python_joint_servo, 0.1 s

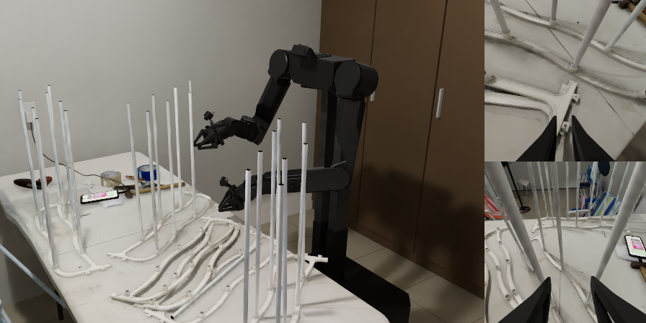R joints -10 25 33 -116 -11 -40 45, 450 -197 290, 94 -3 -35, -3 -100 0, 42. L joints 16 -7 -48 75 28 8 -28, 430 -59 65, 58 -53 -62, -55 -82 18, 16. Camera 1376 1486 921, -53 -78 -34, -83 56 0
right.servo_j([-0.172, 0.440, 0.575, -2.029, -0.196, -0.699, 0.785])
right.gripper.move(0.042)
left.servo_j([0.280, -0.116, -0.831, 1.303, 0.493, 0.132, -0.496])
left.gripper.move(0.016)

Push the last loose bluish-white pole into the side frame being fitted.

right.servo_j([-0.200, 0.447, 0.588, -2.078, -0.190, -0.675, 0.823])
left.servo_j([0.247, -0.125, -0.773, 1.392, 0.529, 0.187, -0.515])
